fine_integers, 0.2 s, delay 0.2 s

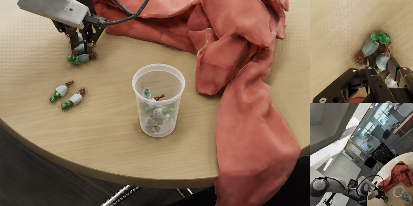R 554 339 14, 0 0 -100, -59 81 0, 29. Camera 295 -461 768, 32 58 -75, 88 -47 1
55376,33925,1365,9786,-29825,41,2946

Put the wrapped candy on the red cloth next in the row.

55327,34065,1365,9783,-29834,-2,2696
